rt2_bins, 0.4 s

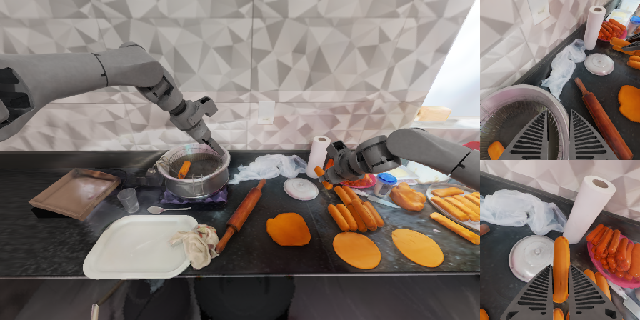R 678 -332 117, 66 -4 -75, 20 -96 22, 28. L 708 106 238, 39 -39 -83, -78 -63 -7, 38. Base. Camera 51 26 620, 84 -1 -55, -1 -100 0

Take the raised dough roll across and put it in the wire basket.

0 127 186 160 66 82 189 200 80 74 148 130 122 27 169 128 128 128
